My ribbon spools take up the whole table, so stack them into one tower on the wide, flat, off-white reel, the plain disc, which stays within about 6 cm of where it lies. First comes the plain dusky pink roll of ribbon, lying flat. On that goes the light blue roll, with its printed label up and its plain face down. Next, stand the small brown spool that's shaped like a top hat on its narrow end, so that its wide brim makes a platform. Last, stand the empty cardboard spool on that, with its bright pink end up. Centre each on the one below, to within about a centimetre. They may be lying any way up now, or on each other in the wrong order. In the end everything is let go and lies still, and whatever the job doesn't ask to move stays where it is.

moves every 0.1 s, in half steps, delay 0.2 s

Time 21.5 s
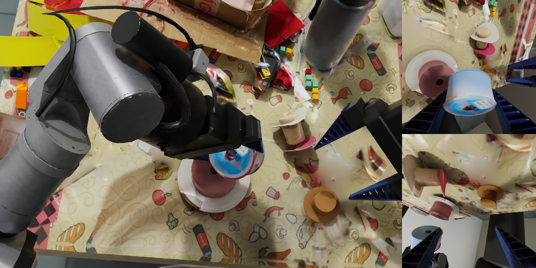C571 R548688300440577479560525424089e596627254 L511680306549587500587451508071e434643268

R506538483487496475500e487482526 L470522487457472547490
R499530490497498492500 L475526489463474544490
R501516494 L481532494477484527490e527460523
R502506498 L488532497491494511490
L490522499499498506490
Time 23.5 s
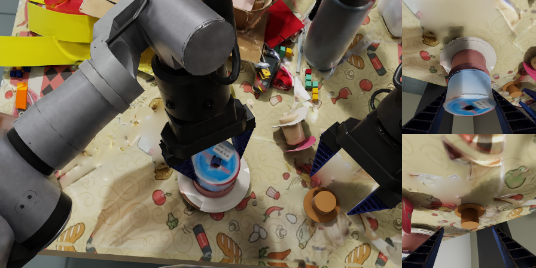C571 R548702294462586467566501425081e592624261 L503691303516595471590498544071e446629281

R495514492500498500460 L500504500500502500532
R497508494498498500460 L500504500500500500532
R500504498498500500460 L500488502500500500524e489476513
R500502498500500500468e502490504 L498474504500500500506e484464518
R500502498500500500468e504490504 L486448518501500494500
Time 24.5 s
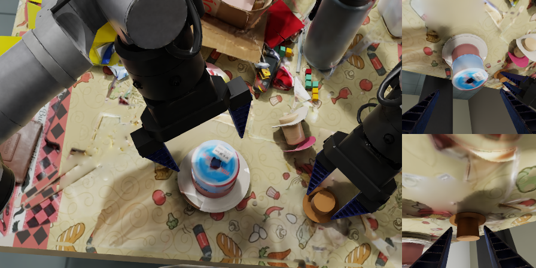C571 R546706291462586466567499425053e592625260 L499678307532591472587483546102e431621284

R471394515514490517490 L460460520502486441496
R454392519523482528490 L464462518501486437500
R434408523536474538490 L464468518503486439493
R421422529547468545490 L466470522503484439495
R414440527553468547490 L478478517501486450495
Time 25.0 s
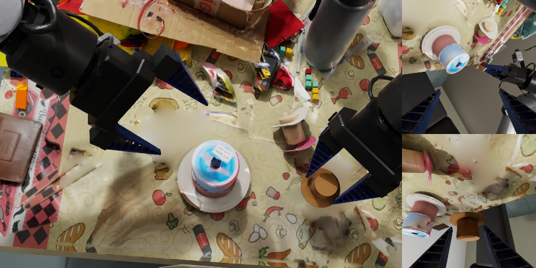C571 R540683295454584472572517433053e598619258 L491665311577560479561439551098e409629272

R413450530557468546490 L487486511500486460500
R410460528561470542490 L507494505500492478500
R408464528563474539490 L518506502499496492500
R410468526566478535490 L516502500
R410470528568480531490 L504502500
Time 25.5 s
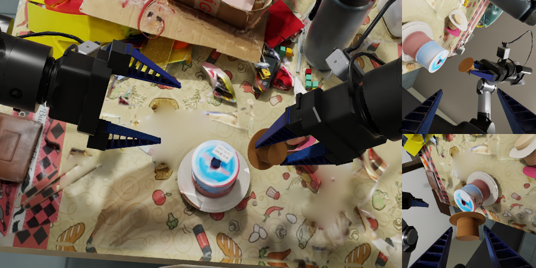C571 R518670304428569497568570480053e599624253 L488661314595529488531422554093e408637263

R418474521563484525490
R426478518559488522490
R447484510538492514490
R462488504519496508490
R478492500509498505490e486514498
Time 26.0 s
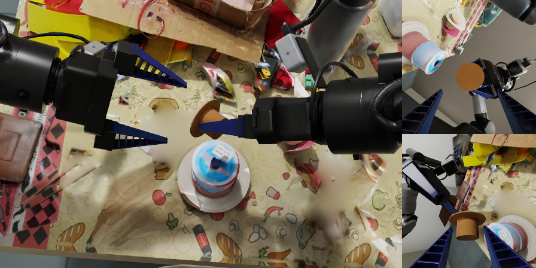C571 R499664312414546519550579535053e595636246 L490661314595529488530421554093e409638263

R487496493e492508499
R493496495
R493496495
R493496495
R493496495
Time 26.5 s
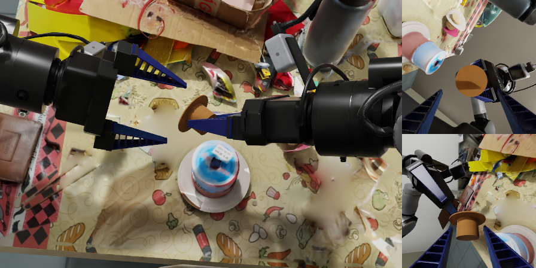C571 R496663313412543522548578540053e592639245 L490661314595529488530421554093e409638263

R495498494
R498498496
hold
hold
hold
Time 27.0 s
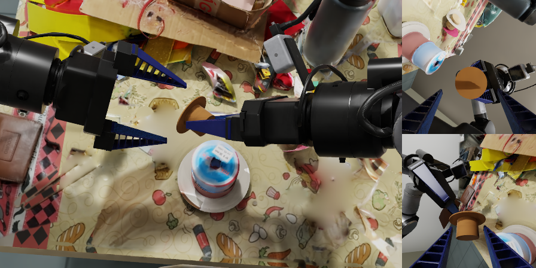C571 R495663312412543521548578540053e592639245 L490661315595529488530421554093e409638263

L508500499
L514502498
L530506495500502498500
L542510495
L536506496
L524502497
L512500499500500498460
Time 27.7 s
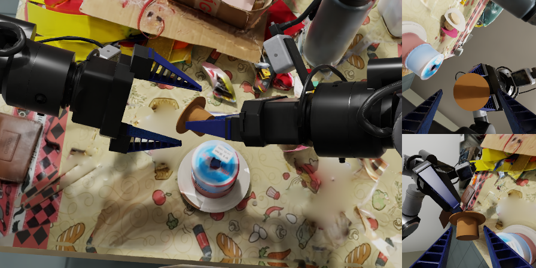C571 R495662312412542521547578540053e592638245 L495663314595528488530421554093e411639263

L506498499500500498460
L502496500500500500464
L502498498500500500483
L502498498500500500485
L502498498500500500485
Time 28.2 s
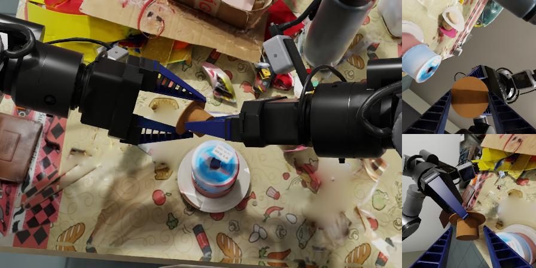C571 R495663312412543521547578540053e592638245 L498663314595528488529421554059e412640264

L502498500500502500485
hold
hold
hold
hold
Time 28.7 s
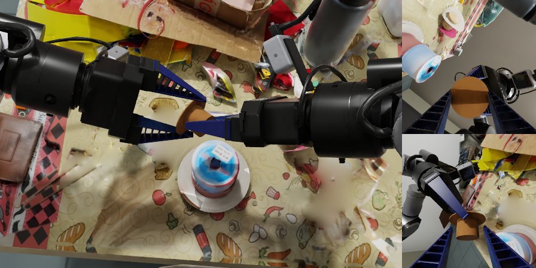C571 R495662312412542521547578540053e592638245 L498663314595528488530421554059e412640264

R500500500500500500528
R500500500500500500528
R500500500500500500522
R500502500500500500505
hold
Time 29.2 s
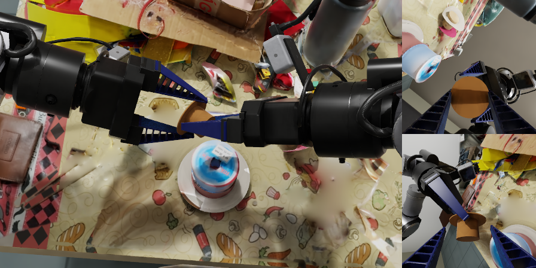C571 R495662312412542521547578540077e592638245 L498663314595528487530421554059e413640264

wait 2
R514494497
R527488493
R565492489503504492500
R593498486506506483500
R600528493514514464500 L496500498508500501490
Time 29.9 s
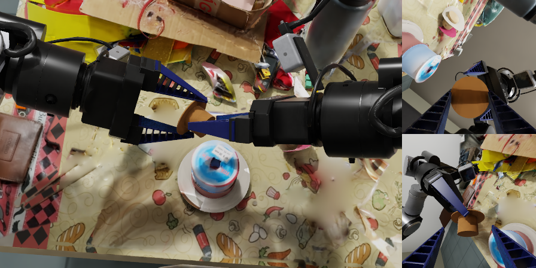C571 R497661312412542521547578541079e594638245 L498663314595528487530421554059e413640264

R595556502522520447500 L492500497516500502490
R579568502524516443500 L495506492541504510490
R564574501520514444500e504500485 L503510490564506517490
R557580504516514444494e484524502 L510508485577512522490
R549582505512512444494 L512510481583518525490
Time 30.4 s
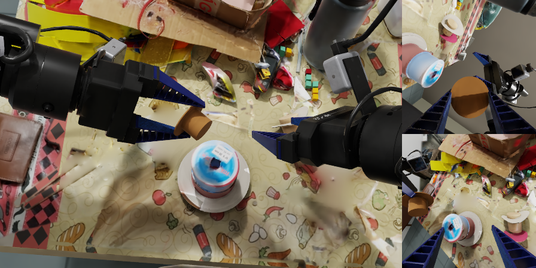C571 R524672314441568544580543542079e606629235 L497664313593535493535413535059e409640261

R541584512508510447493 L516510478582524529490
R534584516507510453500 L518512478580528532490
R518566514503506474500 L520512478578532536490e496498498
R501544510499500492500 L520514476575534538490e502498504
R501520510 L521514476571540541490
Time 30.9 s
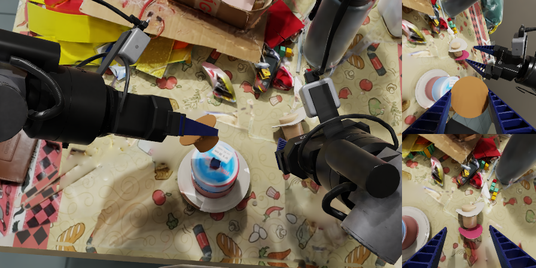C571 R537692318482580557594498534071e598636239 L500667311581558511557428461059e403639257

R500508502 L520516478567542543490
L520518480557540542490
L518524478548538539490
L512528485529524523490
L509532487509510507490
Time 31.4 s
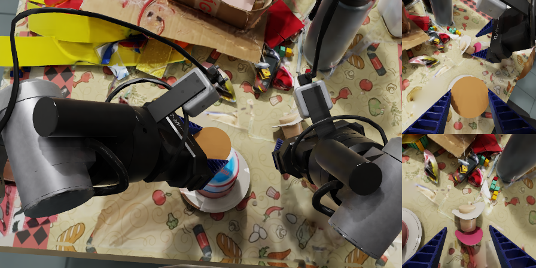C571 R537696320483581557594496534071e596638239 L503673307561574527551489415059e405636262

L504520498
L502508496
hold
hold
R496510504 L502504500
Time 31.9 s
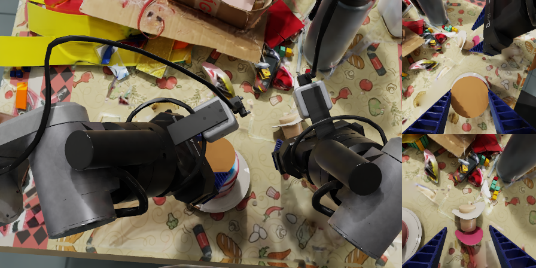C571 R537696319483581557594496534071e596638240 L505677305558576529544500410059e407637263

R495518509498502500500 L504506500
R496534519 L502514500
R493544529 L502520500498500500490
R496538523 L502518498
R498526516 L502512500
R501512510498500498460 L500506500500500500530
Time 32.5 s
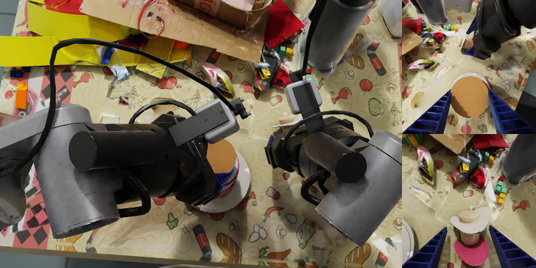C571 R535703324483581556594496533071e593640241 L505679305558576529544500410059e407638262

R500504502498500500460 L500504498500500500530
R500500500500500500461 L494490497500500500522
R502500500500502500480 L489478493500500500505
R502500498500502500486 L463452490
R502502498500500500486 L442432484
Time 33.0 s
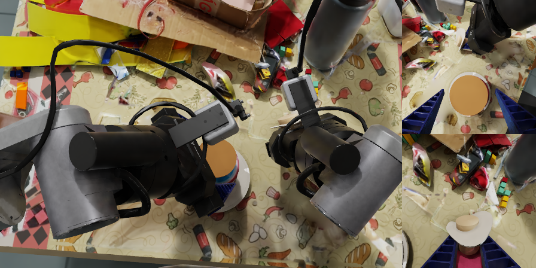C571 R535706325484582555594496534032e591641243 L504679305558577528544499410087e405637261

R502486500500500500486 L410446488
R502472500 L388466488
R500432502 L386486492
R496402502 L395496495e430452415
R484382502498512522490 L425502496e459472436
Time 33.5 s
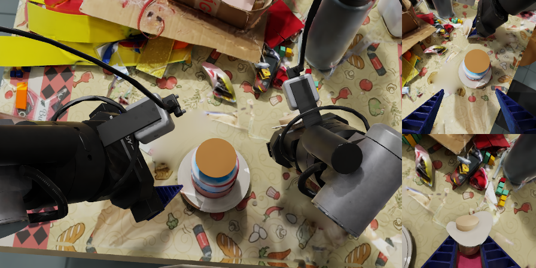C571 R535702324484582555594496533032e592640243 L484668302558576528544500410087e390626254

R473378495492524541490e508492501 L454504499
R473392491484534556490e501508488 L480502500
R464410486477538571490 L492502501
R468434485469540570490
R466446486465540570490
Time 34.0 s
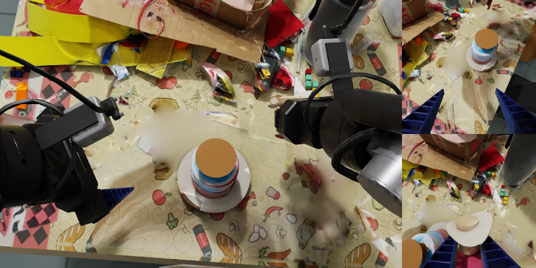C571 R529677322470580552595524518032e594637245 L470668301558577528544500410087e380618242

R466462484457538567490
R468470483453534565490
R466478484449532564490
R466484484444530560490e456536481
R466490482440526559490e453534489
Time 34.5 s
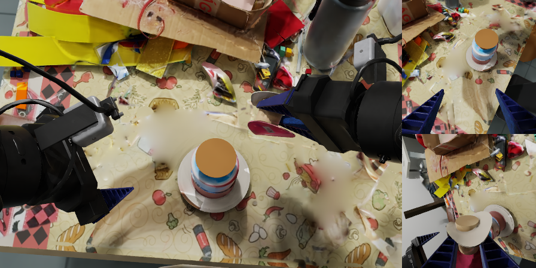C571 R518663316435565539555576465032e589644239 L470668301558576528544500410087e380618242

R466494482436524557490
R466502482431518552490
R466506480429514550490
R466510482427510546490
R466516480424506544490
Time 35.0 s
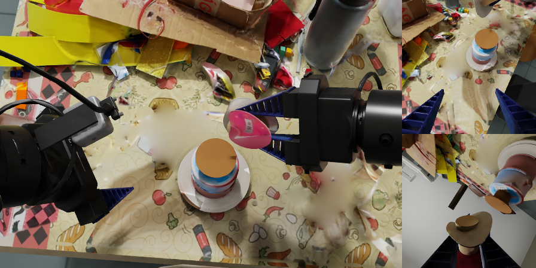C571 R508661311412543522506555416032e578652236 L470668301558576528544500410087e380618241

R466520482428502538490
R468526483433498533490
R477526488458498521490
R485528492481498508490
R491514495492498503490e508496503
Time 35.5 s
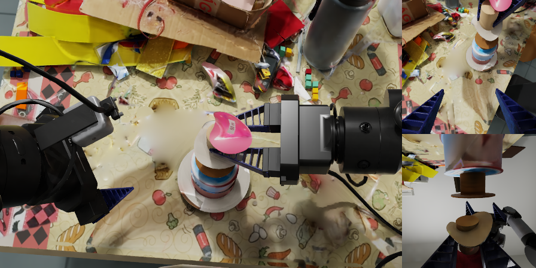C571 R500666306402519506493494400032e571654238 L470668301558576528544500410087e380618241

R496502498e512496501
hold
hold
hold
hold
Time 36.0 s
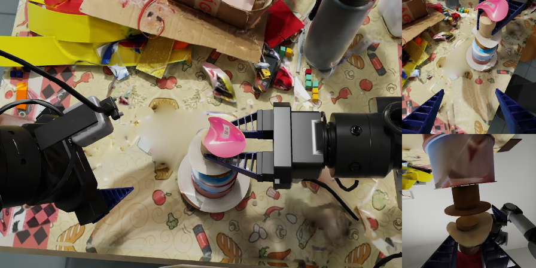C571 R498668305401516504494488401032e570654238 L470668301558576528544500410087e380618241

R500504500
R502508500
R502518500498500498490
R502524498
R500520498
R500514498e513494505
R498506498500498500540e515494504
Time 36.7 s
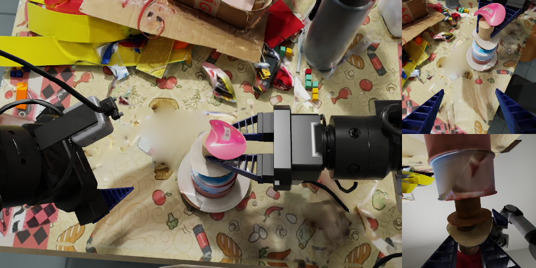C571 R499672305402517504494487401032e570654239 L470668301558576528544500410087e380618241

R500506500500500498540
R498502500500500500540
R500502500500500500532
R514500498500500500519
R528496497500500500507
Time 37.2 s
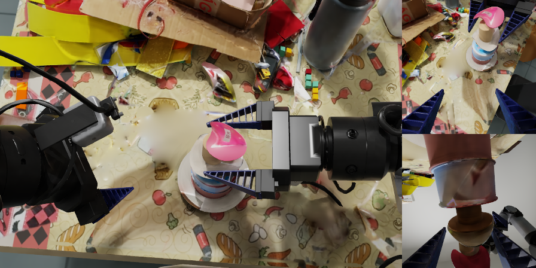C571 R498673305402517504494487401074e572653239 L470668301558576528544500410087e380618241

R562482495
R587472491
R601452481
R599436471
R587430468
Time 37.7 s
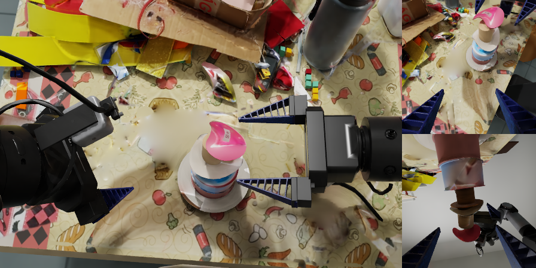C571 R512668303402517503494487401092e580650238 L470668301558576528544500410087e380618241

R573434468e563468467
R550452477e552470474
R531476485
R511490491
R506498497
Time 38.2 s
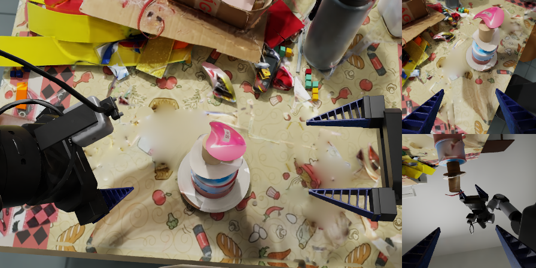C571 R530653296402517504494487401092e593644231 L470668301558576528544500410087e380618241

hold
hold
hold
hold
hold
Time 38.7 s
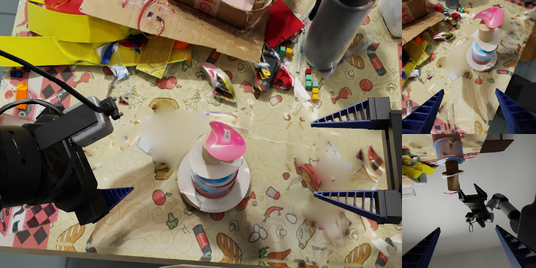C571 R531652296402517504494487401092e594644230 L470668301558576528544500410087e380618241

hold
hold
hold
hold
hold
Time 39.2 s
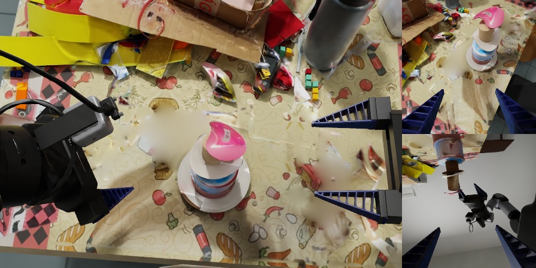C571 R531652296402517504494487401092e594644230 L470668301558576528544500410087e380618241

hold
hold
hold
hold
hold
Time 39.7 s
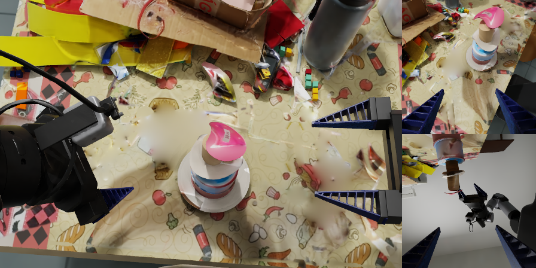C571 R531652296402517504494487401092e594644230 L470668301558576528544500410087e380618241

done
